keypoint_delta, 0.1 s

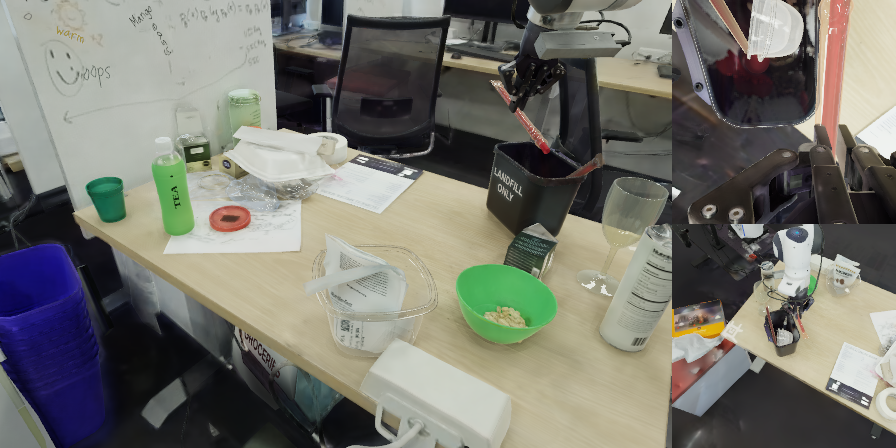R 375 260 873, -3 97 24, -99 0 -13, 11. Camera 533, 1 54 84, 100 -2 0

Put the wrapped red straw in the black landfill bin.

R547509521488484544488484541
